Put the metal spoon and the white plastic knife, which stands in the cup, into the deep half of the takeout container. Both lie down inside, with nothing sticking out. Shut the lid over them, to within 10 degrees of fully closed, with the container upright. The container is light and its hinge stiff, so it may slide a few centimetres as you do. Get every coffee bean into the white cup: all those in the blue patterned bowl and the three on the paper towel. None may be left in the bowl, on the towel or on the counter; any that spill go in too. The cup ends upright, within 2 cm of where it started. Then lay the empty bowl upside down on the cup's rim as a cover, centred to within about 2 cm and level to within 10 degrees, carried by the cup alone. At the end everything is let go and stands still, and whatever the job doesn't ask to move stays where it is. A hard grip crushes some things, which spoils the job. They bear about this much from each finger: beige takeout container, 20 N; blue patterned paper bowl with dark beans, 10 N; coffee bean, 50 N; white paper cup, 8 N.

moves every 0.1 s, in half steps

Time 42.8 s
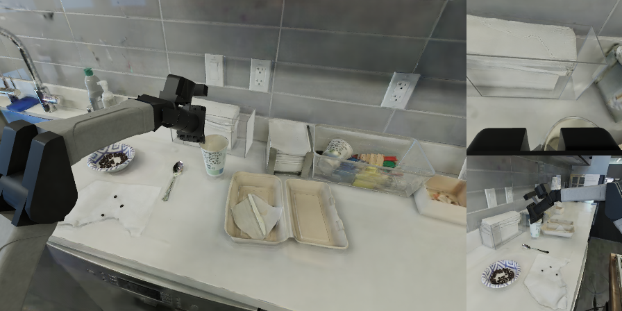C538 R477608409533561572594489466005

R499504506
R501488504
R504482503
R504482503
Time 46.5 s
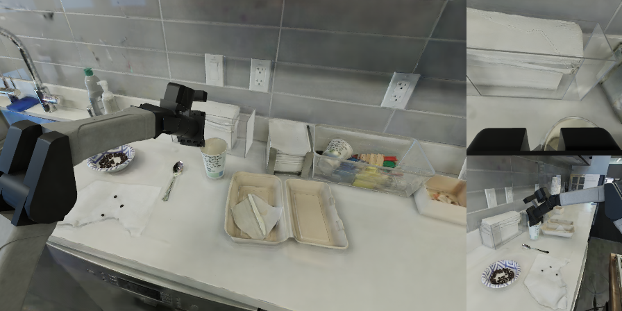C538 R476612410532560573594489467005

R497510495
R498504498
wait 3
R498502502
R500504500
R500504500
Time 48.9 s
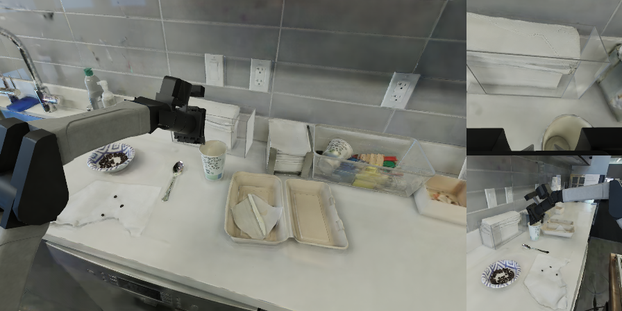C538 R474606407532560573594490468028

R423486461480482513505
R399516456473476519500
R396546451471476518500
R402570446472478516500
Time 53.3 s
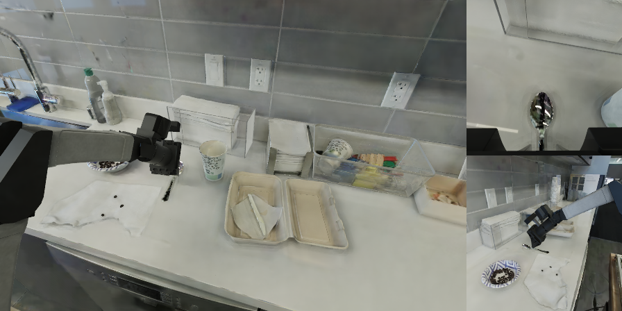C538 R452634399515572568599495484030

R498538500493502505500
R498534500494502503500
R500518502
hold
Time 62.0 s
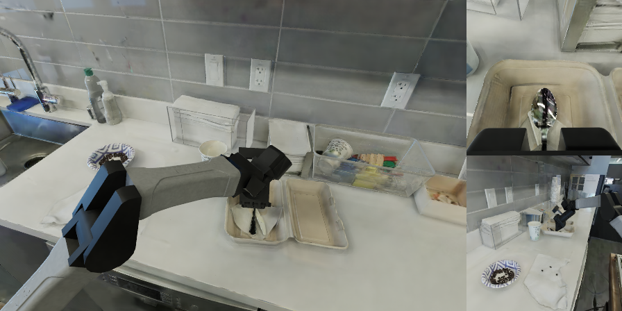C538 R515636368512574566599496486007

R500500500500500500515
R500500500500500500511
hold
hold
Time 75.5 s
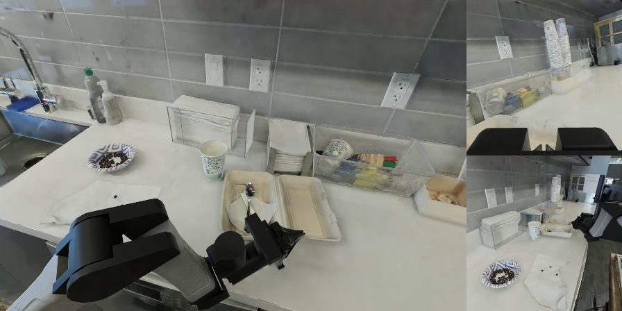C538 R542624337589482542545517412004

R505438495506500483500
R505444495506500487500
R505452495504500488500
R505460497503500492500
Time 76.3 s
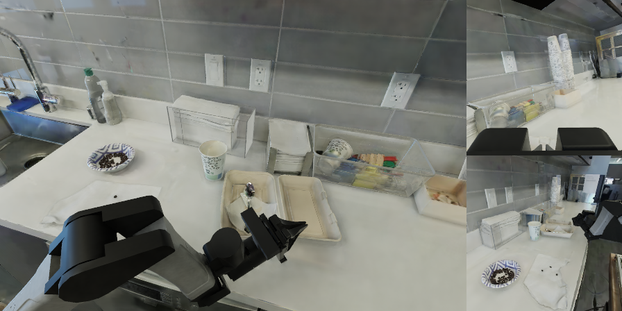C538 R542615338587473542547516413004

R502506500
R502506500
R502506500
R502506500
R502506500
R502506500
R502506500
R502504498
R502504500
hold
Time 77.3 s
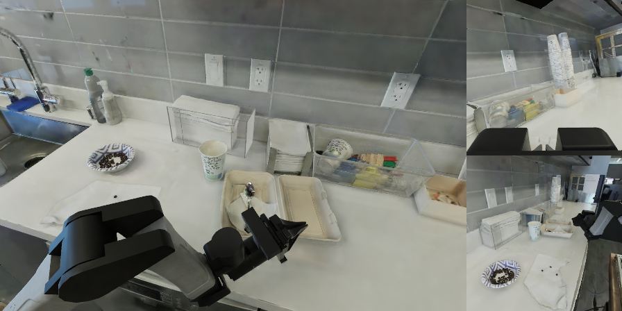C538 R542616338587474542547516413004

R503498494501502506538
R506492489502502514538
R502494488502500533525
R496492487503498549500
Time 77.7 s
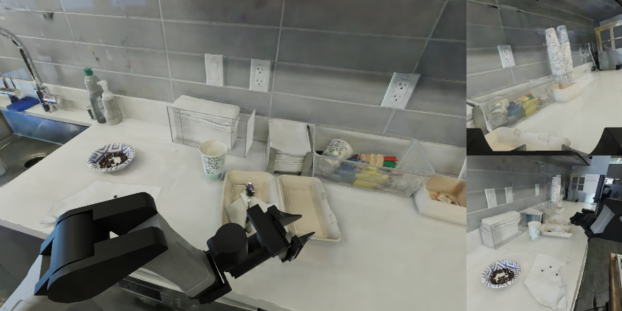C538 R543615338589481542546520413044

R494494487506496561500
R491510489507496570500
R487538490505496579500
R485552492502496585500
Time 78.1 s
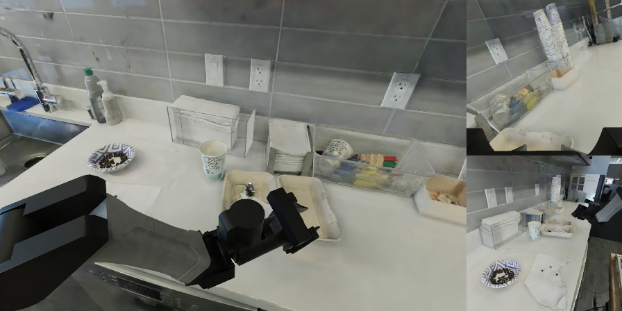C538 R544608336590503543539535415043

R479556491502494589500
R473550490502494589500
R467554487502496589500
R459562488502496591500
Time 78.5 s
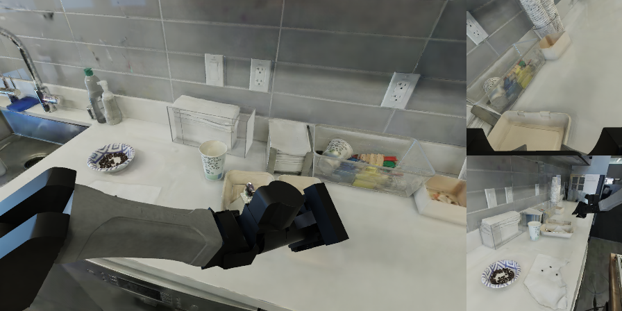C538 R545609335583534545526548416043

R457562488502496591500
R455570490503496593500
R457592490502496589500
R453608490498496587500
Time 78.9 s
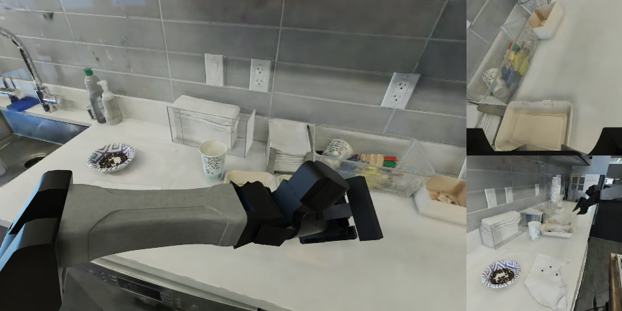C538 R545605334568555548512557418043

R458618494496498570500
R468610500499498554500
R476598511499498538500
R491582519501498522500
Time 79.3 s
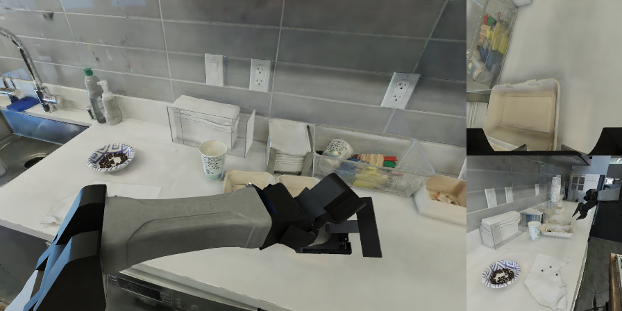C538 R542616334554569548500557418043

R498564518500498514500
R500552514501498508500
R497548506501500510500
R492552503498502512500
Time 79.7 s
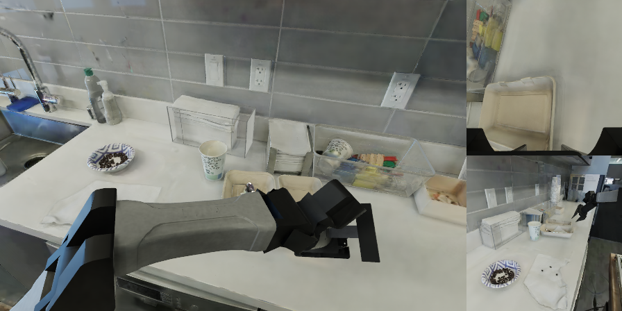C538 R542619334552571548498557418043

R494550503498502512500
R494550503498502512500
R494550503499502510500
R494550503499500510500
R494550503499500510500
R494548503497500510500
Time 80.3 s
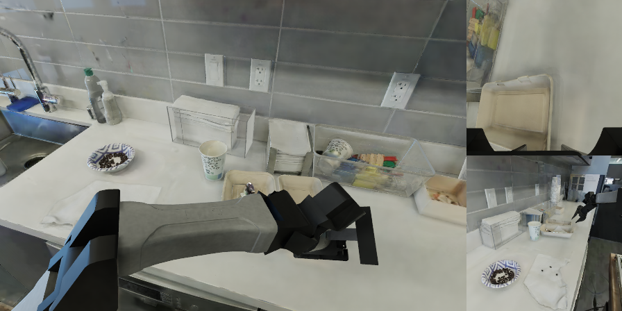C538 R542622334551572547497556417043

R494536503499500508500
R495518503
hold
R499492504
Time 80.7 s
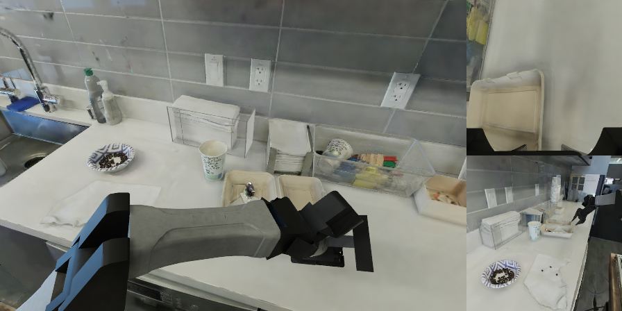C538 R541626335549574547495556417043

R500492502
R500492502
R502494500
R502494500
R502492500
R500494500
R502494500
R502494500
R502494500
R502494500
R502494500
R502494500
R502494500
R502494500
R502494500
R506492503501500496500
R509490505
R513496510
R518502513
R516520516
R514540516498500502500
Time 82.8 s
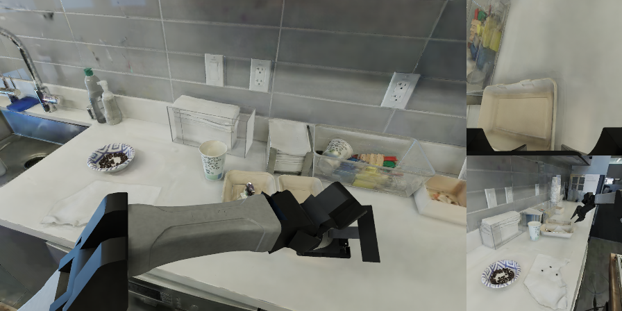C538 R545622337552570548498557418043

R510556515495502505500
R512556514495502505500
R516544512
R515536510
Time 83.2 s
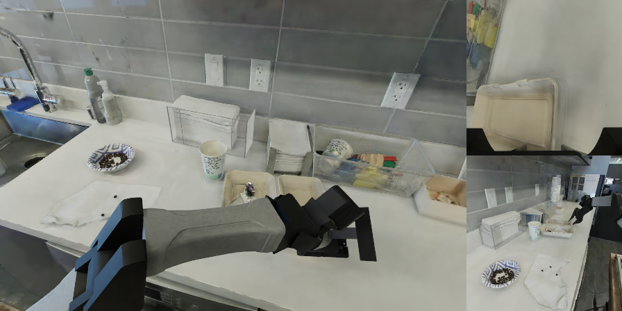C538 R546627340551571549499557418043

R512530504
R506532501497504504500
R498538498495504507500
R495542495495504509500
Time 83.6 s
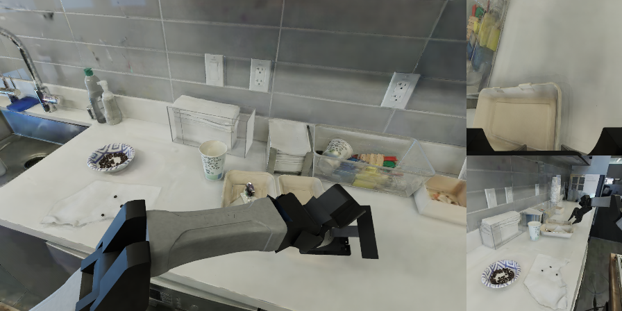C538 R548627341552570549500558418043

R495542495495504509500
R495540495495504507500
R495538495495504507500
R495536495495504507500
R495536495495504507500
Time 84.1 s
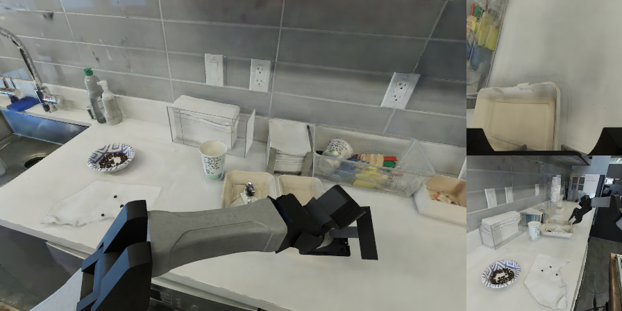C538 R548627341552570549499558418043

R495536495495504507500
R495536495495502507500
R495532495497502508500
R495524495497502506500
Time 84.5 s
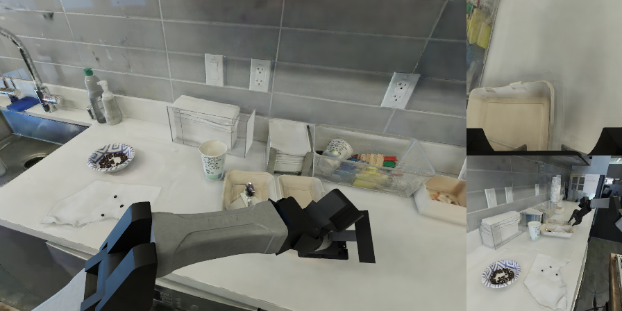C538 R547630340551572547497556417043

R496510497
hold
R500492500
R500492500
R500492502
R500492502
R500492502
R500492500
R500492500
R500494500
R500494500
R500494500
R500494500
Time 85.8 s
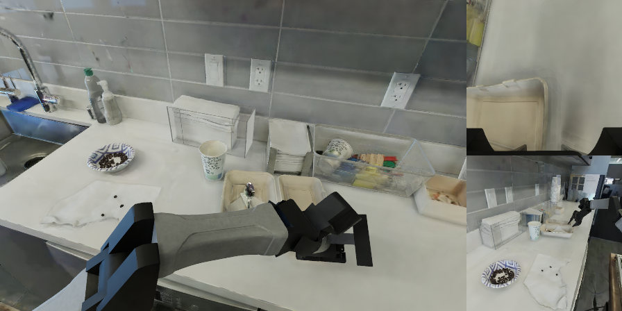C538 R547633340550574546495555417043

R502492500
R502490500
R502490502
R502490502500498498464
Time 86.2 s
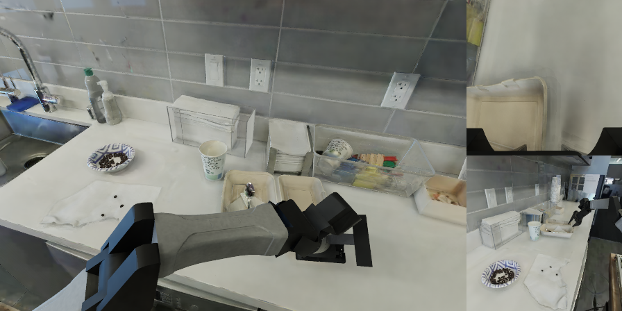C538 R546633340550574546495555417036

R502490500500498498464
R502490500500498498478
R504490503
R504490501
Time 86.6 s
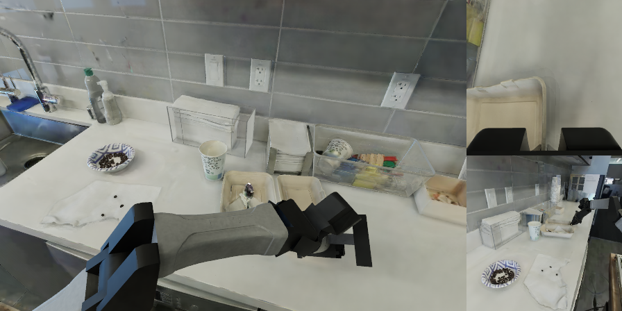C538 R546633340549574546495555417006

R504492501
R504496501
hold
hold
hold
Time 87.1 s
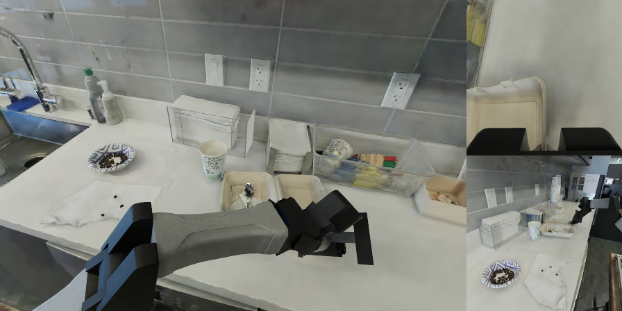C538 R547632340550573546496555417006

hold
hold
hold
R516470500503500478500
R530436500504498456500
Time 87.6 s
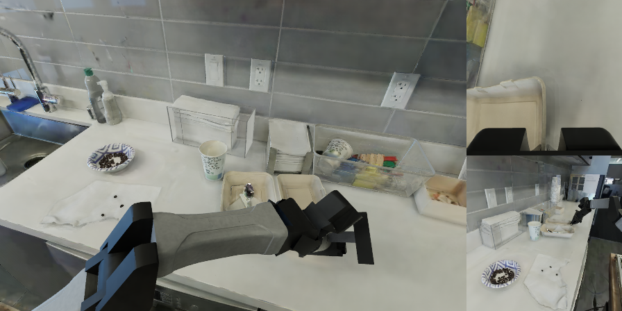C538 R547632340551572547498556417006

R527428496503500448500
R531418494504502442500
R533422496502504442500
R531432496502506442500
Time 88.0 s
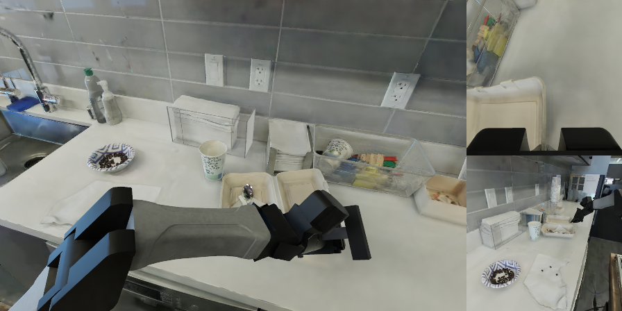C538 R548626339564560548510555417006

R527440494502508444500
R521444491501510446500
R519440491501510446500
R517436490501508446500
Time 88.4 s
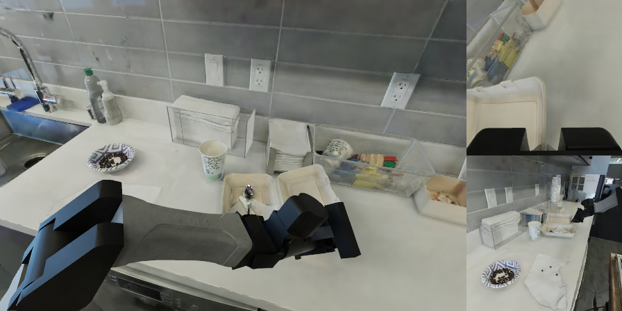C538 R548625338575547546519551416006

R516432488501508446500
R516430488501510446500
R512430486501510446500
R510432485501510446500
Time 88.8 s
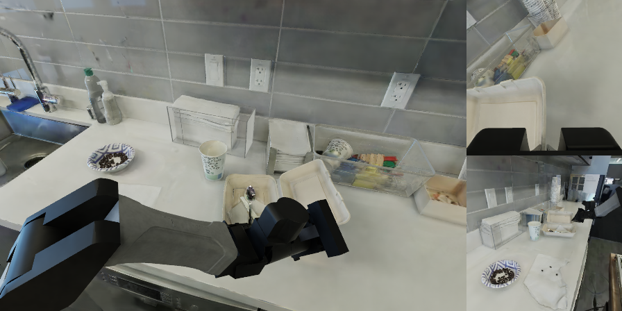C538 R548622337584532545528545416006

R504450484501510448500
R502470484499510451500
R498468486499510451500
R495462489499508451500
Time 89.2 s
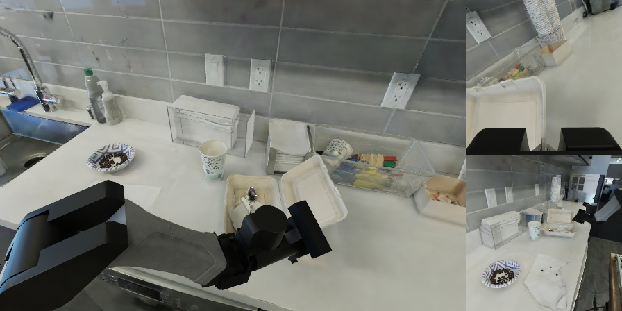C538 R548620336588517544535539415006

R493464491499508451500
R489470490501508452500
R487478490500508454500
R483492490500508458500
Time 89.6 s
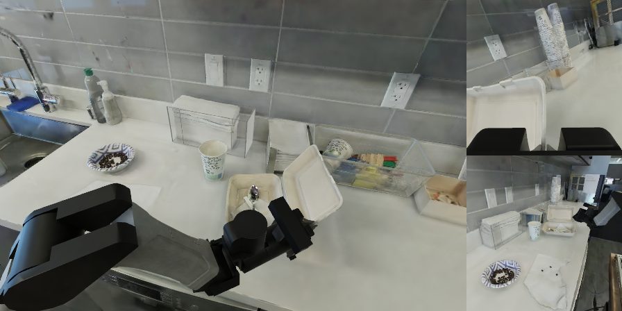C538 R546613336590494543543528414006

R481502489497508459500
R479502489497506459500
R481506489498506467500
R481508489500506474500
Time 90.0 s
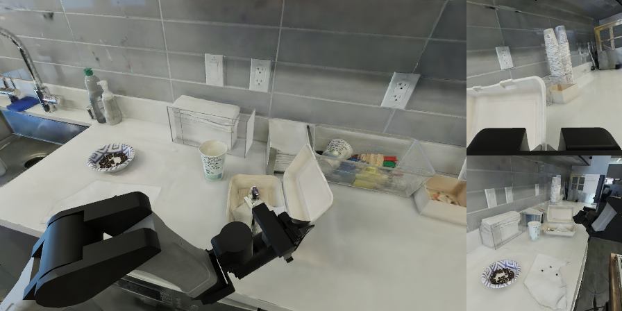C538 R545613336588480543546518413006

R485514492502504488500
R487524492502504498500
R489528492
R491530493503504505500
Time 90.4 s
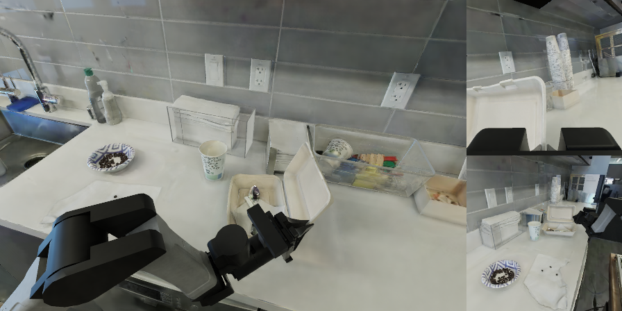C538 R544612336587476542547516413006

R491530493501502506500
R491530493501502506500
R491530493501504506500
R491530493501504506500
R491528495
R494522499
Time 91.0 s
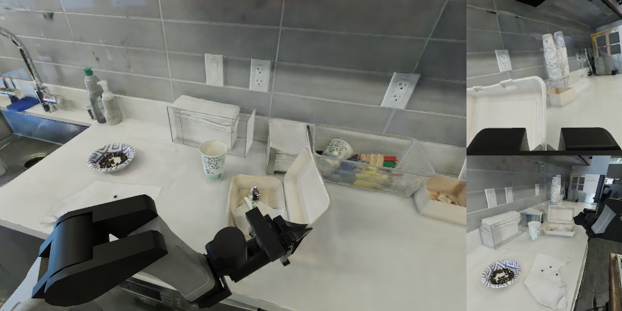C538 R544614335589477540544517412006

R496512501
R497508504
R497508504
R497508504
R497508504
R497506504
R499506504
R500506502
R500504502
R500504502
R500504502
R500504502
R500504502
R500504502
R500504502
R500504502
R500504502
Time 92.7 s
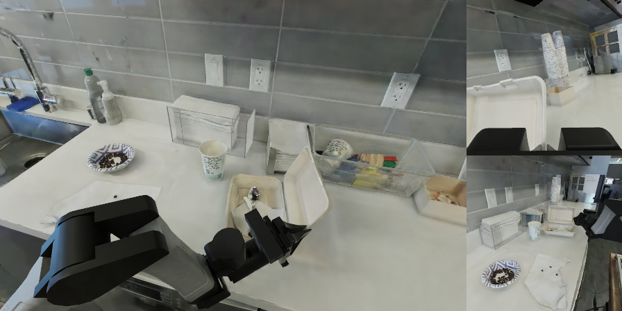C538 R543615335589477540544518412006

R500504502500498500523
R500504502500498500522
R500500500500500500514
R503488494
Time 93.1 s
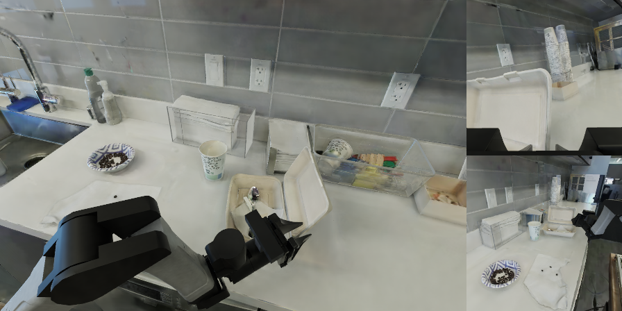C538 R542618336588480542546518413029

R505482491503504494500
R505482491503504494500
R505482491505504495500
R505482491505504495500
R503482492503502494500
R503484494
R503486496
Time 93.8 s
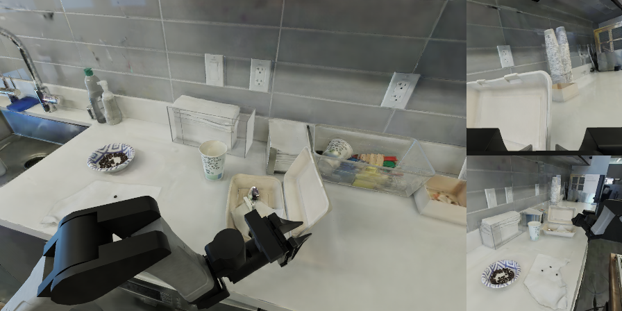C538 R542617336588478542546518413029

R509474495490496513500
R517462492478492529500
R515462492469488546500
R511462491467486552500
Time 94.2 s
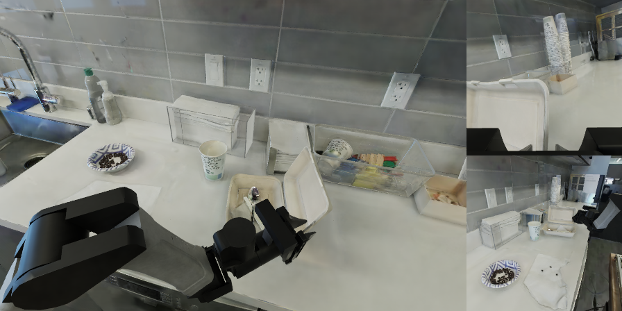C538 R545612335589492545545517412029

R502484498466486560500
R490524501462484570500
R480570499461484575500
R475592494461484575500
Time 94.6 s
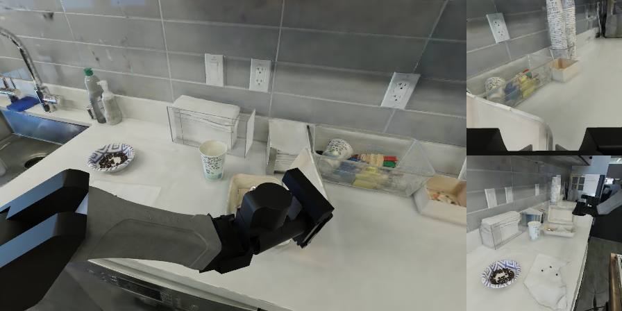C538 R548607336585518549546516413029

R475576491470488560500
R479558491478490545500
R470568496485494536500
R464582501487496533500
